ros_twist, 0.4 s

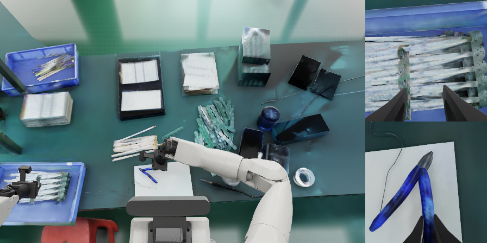R 470 105 63, -15 43 -89, 99 2 -16, 10. L 371 640 132, 48 -2 -88, -7 -100 -1, 40. Camera 32 -32 1368, 47 0 -88, -1 -100 0

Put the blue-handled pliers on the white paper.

right_twist: {linear: {x: -0.028, y: 0.070, z: -0.041}, angular: {x: -0.01, y: -0.01, z: 0.00}}
right_gripper: {position: 0.000}
left_twist: {linear: {x: 0.000, y: 0.000, z: 0.000}, angular: {x: 0.00, y: 0.00, z: 0.00}}
left_gripper: {position: 0.040}
